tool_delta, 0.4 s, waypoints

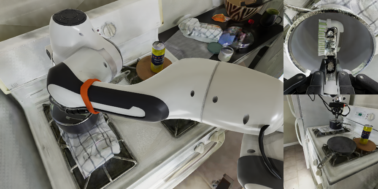R -246 562 370, -28 96 3, -9 0 -100, 16. Camera 732, 0 82 57, 100 0 0

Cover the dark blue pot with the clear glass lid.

R499501501500500499488
